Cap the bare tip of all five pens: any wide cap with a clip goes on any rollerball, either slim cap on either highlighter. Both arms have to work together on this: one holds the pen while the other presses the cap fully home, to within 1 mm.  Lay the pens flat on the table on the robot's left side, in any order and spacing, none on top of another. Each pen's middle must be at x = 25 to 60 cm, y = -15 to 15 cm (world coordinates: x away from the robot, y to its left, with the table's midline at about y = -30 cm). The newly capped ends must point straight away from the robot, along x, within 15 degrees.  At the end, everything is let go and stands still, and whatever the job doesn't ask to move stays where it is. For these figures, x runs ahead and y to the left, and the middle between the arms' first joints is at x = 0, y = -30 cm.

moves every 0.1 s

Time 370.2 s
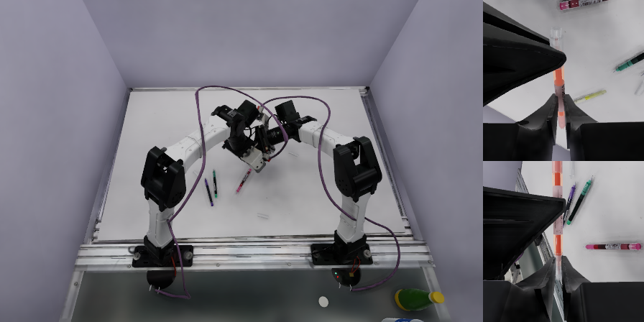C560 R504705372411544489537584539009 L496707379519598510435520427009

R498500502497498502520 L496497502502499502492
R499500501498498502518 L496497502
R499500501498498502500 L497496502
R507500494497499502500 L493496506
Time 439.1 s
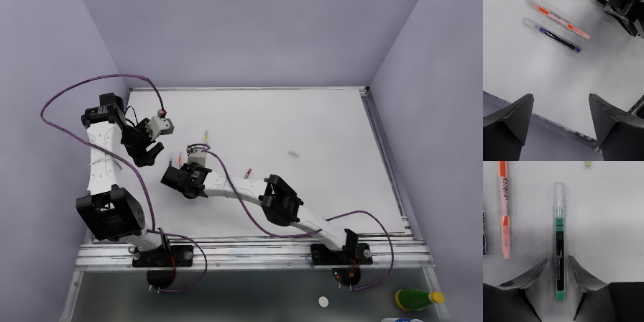C560 R454731361490571570599512502023 L423689364534590527551506414066

R513459503499504502530 L500501500500501500500
R527465505497508502530 L501501500500503501500
R543477507494512502522 L505501499500507502500
R549471512494515505500 L509500499500512503500
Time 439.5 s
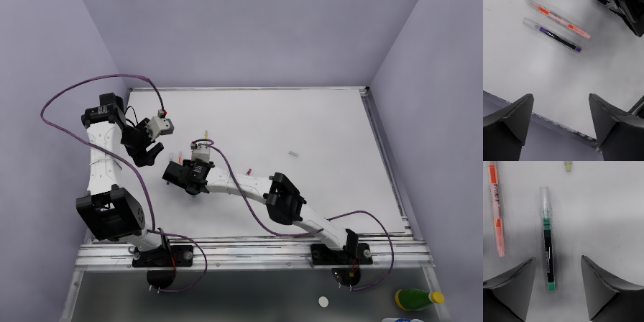C560 R459726361495573568599510497053 L423689364534590526551506414066

R547464515495516508500 L511500498500515503500
R544462516496516511500 L515501498500518504500
R543467513496516511500 L516501497500519504500
R544474510495516510500 L517502497499520505500
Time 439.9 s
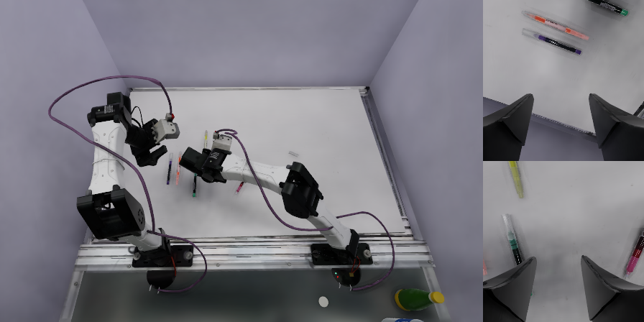C560 R476720366504578563597513478053 L427689365534591523536510407067

R529478508497512509500 L513501496499515504500
R530479508497513508500 L513502496499515504500
R533480508496514508500 L515503496499516504500
R542480508495515508500 L517504496499518505500
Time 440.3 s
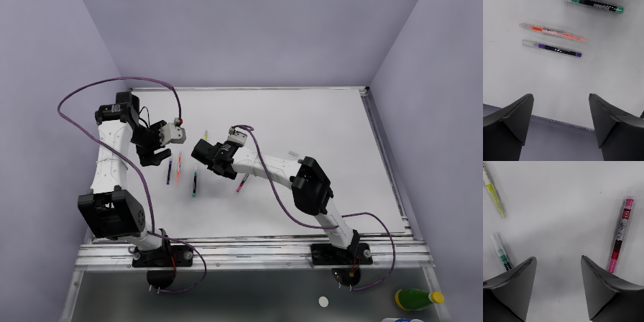C560 R484719369507580559593516467053 L430689365534592520524512404067

R547478511494517508500 L521506495498520505500
R549477513495518509500 L521507494498521505500
R543479510495517509500 L520509494497520505500
R543484507494517508500 L522511494497521506500
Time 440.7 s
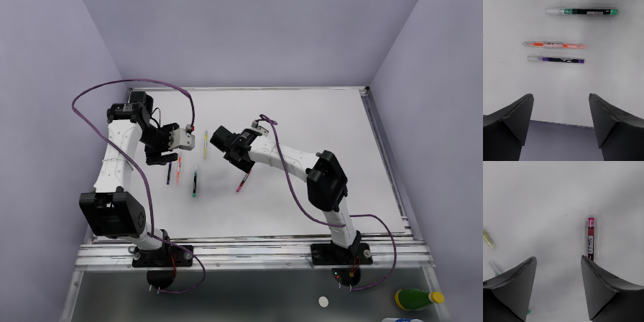C560 R500715374513585552583519447053 L438690365533593515503515401067

R543486507493517508500 L524514493497521506500
R539487506494516507500 L522515493496520506500
R542488507493517507500 L523518493496520506500
R542488507493518508500 L525520494496521507500
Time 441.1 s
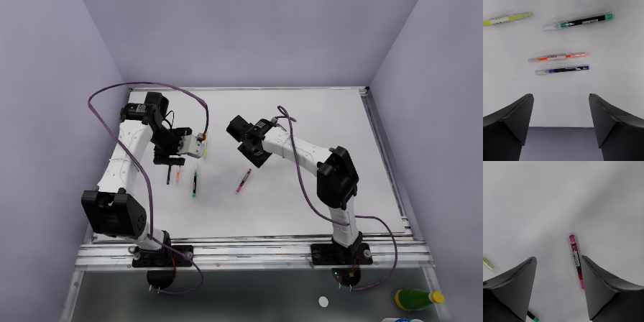C560 R512715379517589543571519432053 L446690364531595511483516403067

R537489504494515507500 L523521495495519506500
R539490505493517507500 L526523496496520507500
R540491505493518508500 L528525498496521507500
R532491503494515507500 L524523497497518507500
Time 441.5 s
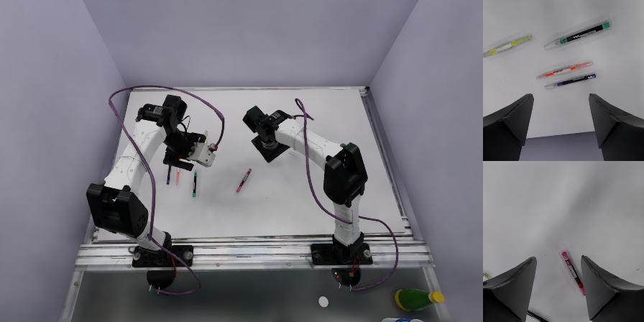C560 R524715383519592533557517419053 L455694364527596505464515408067

R536493505493517507500 L529525497497520507500
R537493505493518508500 L531527497497521508500
R529493502494514507500 L525524498497518507500
R530494504494516507500 L529527497497519507500
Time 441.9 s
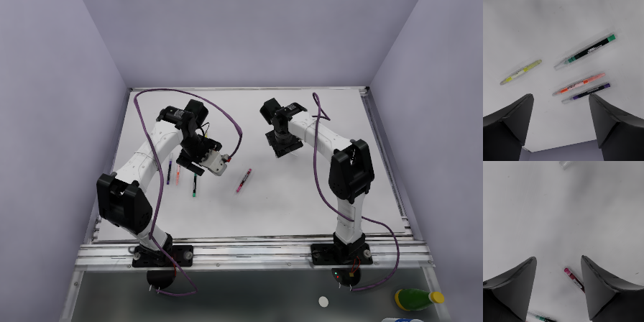C560 R533716386519595525542515411053 L464697363524597501448513416067

R530496504493516507500 L529527498497520508500
R524496503494514506500 L526525497497517507500
R525498505493516506500 L532528496497519508500
R526500508493517507500 L533526499499520507500
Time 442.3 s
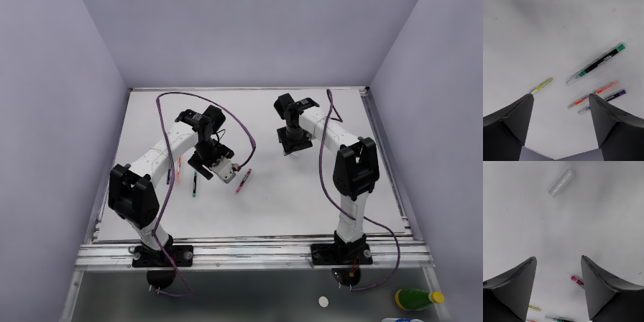C560 R543716389517597516525511404053 L474704363518598496432510427067

R521502508493515506500 L530523500499518507500
R522506508492516506500 L534524500499519507500
R521508507492516506500 L536523502500519506500
R518507506492515506500 L535521502501519506500
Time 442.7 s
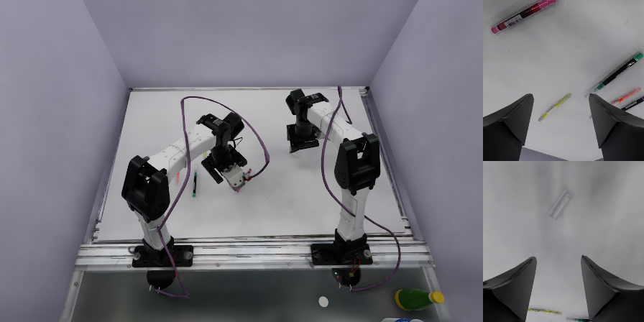C560 R550718392515599508510507401053 L483709362513599493421506438067

R517506506493514506500 L536522501501519506500
R513504505494512505500 L532521501500517506500
R509503503495510505500 L529520501500515506500
R506502501495508504500 L524518501500513505500
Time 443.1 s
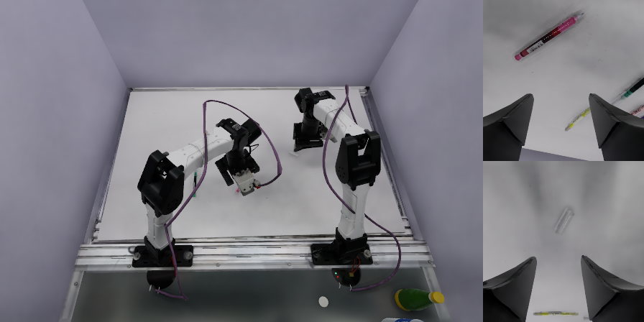C560 R556721395511599501496501400053 L495715363508599493412504453067

R505501500496506503500 L518516500500511505500
R503500499497504502500 L514513499500510504500
R502499498497503502500 L512512499499508504500
R500498498498502502500 L510511499499507504500
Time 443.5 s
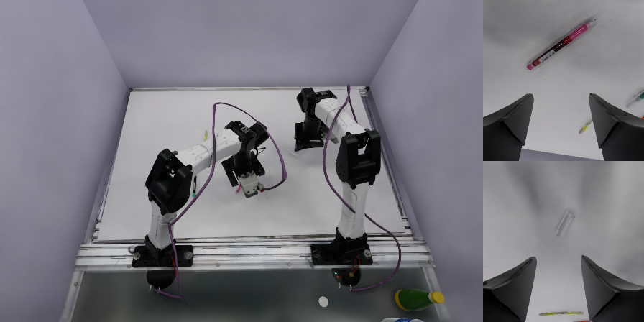C560 R557721396509600499492500400053 L500717363506600493408503460067

R501498498 L510512498499507504500
R501498498 L508512497498507505500
R501498499 L508512497498507505500
R501498499 L508511497498506504500
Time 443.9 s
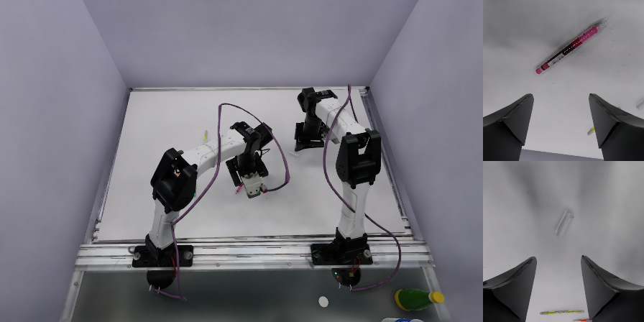C560 R557721396508600498491499400053 L503718364505600494407503464067

L504510496498505504500
L501509496498504504500
L500508497498503504500
L500508497498503504500
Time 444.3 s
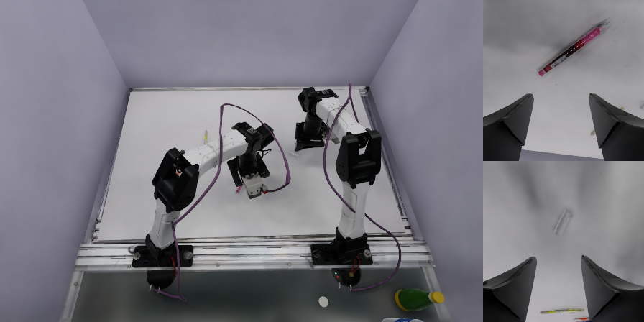C560 R557721395508600497491498400053 L504719364505600494406502465067

L500508497498503504500
L499508496498503504500
L499508495498502504500
L498505495498502503500
